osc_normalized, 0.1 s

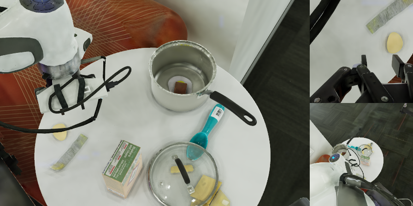R 400 -167 93, -5 -1 -100, -93 36 4, 45. Camera 253 -644 875, 34 39 -86, 75 -66 0

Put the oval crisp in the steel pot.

[-0.033, 0.014, -0.030, 0.005, -0.001, 0.006, -0.01]
